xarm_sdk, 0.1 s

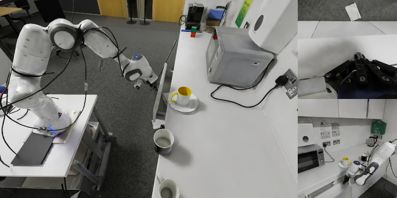R 659 296 -83, 40 12 -91, 14 97 19, 1. Camera 601 -458 629, -1 68 -74, 100 1 0
arm.set_servo_cartesian([659.0, 296.0, -83.4, 167.9, 21.6, 167.2])
arm.set_gripper_position(9)

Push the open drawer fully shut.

arm.set_servo_cartesian([716.9, 294.2, -90.9, 166.7, 27.0, 167.8])
arm.set_gripper_position(8)
